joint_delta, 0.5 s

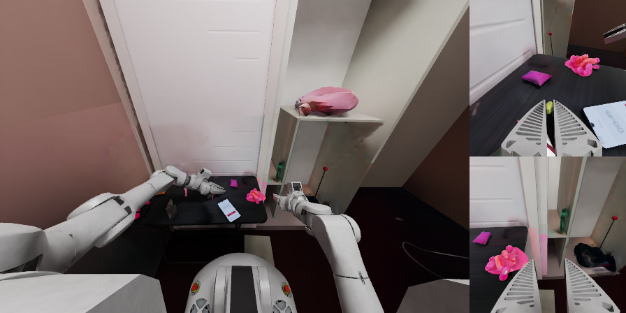R joints -86 1 -2 -135 0 -64 -2, 411 -217 78, 82 0 -58, 0 -100 0, 59. L joints 30 33 41 -50 -18 6 -57, 511 113 17, 34 -71 -61, -90 -43 1, 13. Base. Camera -123 28 633, 87 1 -50, 1 -100 0

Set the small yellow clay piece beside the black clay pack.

R500500500500500500500501 L510543484400492564498487 B500500500
